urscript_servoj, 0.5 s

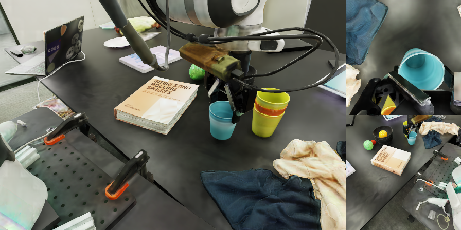R joints -31 21 12 -140 -14 159 11, 458 -136 90, 0 0 -100, 31 95 0, 78. Camera 53 -320 401, 60 53 -59, 65 -76 -2
servoj([-0.5396, 0.3692, 0.2169, -2.4368, -0.2360, 2.7779, 0.1919])
rq_move(31)

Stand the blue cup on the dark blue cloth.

servoj([-0.5174, 0.4081, 0.1916, -2.4242, -0.2625, 2.8099, 0.2122])
rq_move(145)
